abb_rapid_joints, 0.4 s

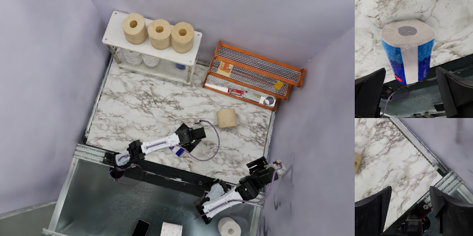R joints -44 58 83 -71 0 0, 162 -456 299, 50 -48 -72, -69 -72 0, 69. L joints -59 125 121 -81 -4 -30, 207 -48 131, 10 -4 -99, -49 -87 -2, 89. Camera 98 -43 1522, 17 4 -98, 25 -97 0
T_ROB_R: MoveAbsJ [-44.1,57.9,83.3,-71.2,-0.2,0.1], vmax, fine, tool0;
T_ROB_R: g_MoveTo 68.7;
T_ROB_L: MoveAbsJ [-59.0,124.7,121.1,-81.5,-3.7,-30.0], vmax, fine, tool0;
T_ROB_L: g_MoveTo 88.8;

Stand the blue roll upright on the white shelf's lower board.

T_ROB_R: g_MoveTo 67.5;
T_ROB_L: MoveAbsJ [-58.3,122.1,106.9,-69.1,-3.6,-29.2], vmax, fine, tool0;
T_ROB_L: g_MoveTo 89.8;
